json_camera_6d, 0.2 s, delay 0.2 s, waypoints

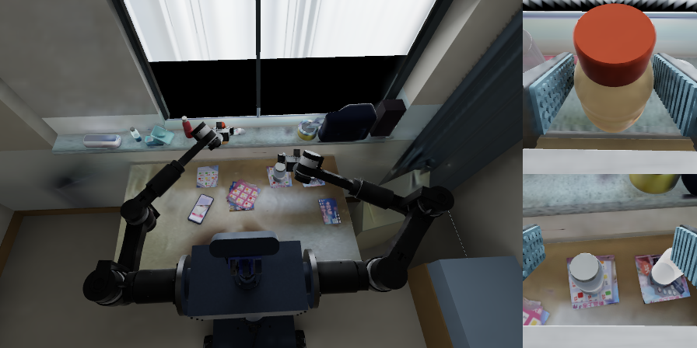R 149 -86 1304, 2 -29 96, 100 4 -1, 83. L -200 -227 1430, -5 -32 95, 100 -4 4, 56. Camera 1413, 1 -49 -87
{"right": {"position": [0.149, -0.086, 1.304], "rotation": [0.033, -0.956, -0.291, 0.999, 0.037, -0.009], "gripper": 0.083}, "left": {"position": [-0.200, -0.227, 1.430], "rotation": [-0.029, -0.947, -0.321, 0.998, -0.044, 0.038], "gripper": 0.056}}

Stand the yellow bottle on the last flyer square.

{"right": {"position": [0.149, -0.086, 1.304], "rotation": [0.033, -0.957, -0.290, 0.999, 0.037, -0.008], "gripper": 0.084}, "left": {"position": [-0.209, -0.165, 1.376], "rotation": [-0.035, -0.944, -0.329, 0.998, -0.049, 0.037], "gripper": 0.049}}
